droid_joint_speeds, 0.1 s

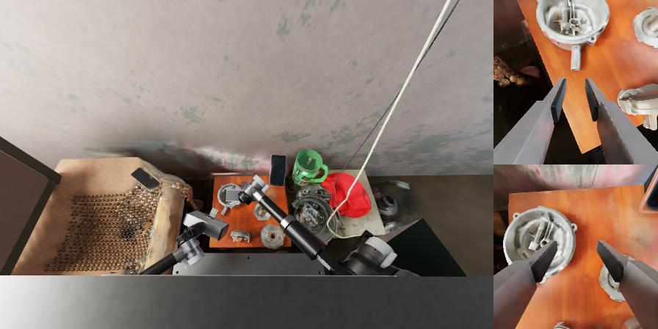R joints 121 -107 -129 -46 -11 59 48, 539 20 77, 44 3 -90, -2 -100 -4, 46. L joints -74 -86 141 -92 28 53 -37, 431 135 63, 46 -20 -86, -40 -92 0, 21. Torso joints 231. Base. Camera 146 0 978, 52 1 -85, 0 -100 -1

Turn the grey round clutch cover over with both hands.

[-0.02, -0.04, -0.02, 0.03, -0.04, -0.03, 0.03, 0.43, 0.00, 0.00, 0.00, 0.00, 0.00, 0.00, 0.00, 0.75, 0.000, 0.000, 0.000, 0.00]
